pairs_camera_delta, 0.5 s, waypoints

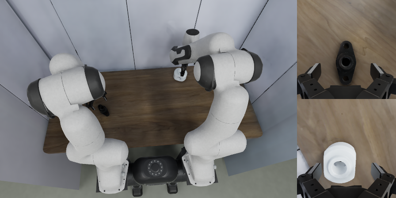R 241 -197 1242, 2 48 88, -30 84 -46, 85. L -313 34 1163, 27 68 68, -70 63 -34, 85. Camera 1110, -2 -48 -88

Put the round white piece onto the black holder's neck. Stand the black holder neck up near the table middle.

R: position x=-6 y=-8 z=+26 rotation rx=+0.0 ry=+1.0 rz=+1.9 | L: position x=+1 y=+1 z=+6 rotation rx=-0.8 ry=+1.4 rz=-0.1
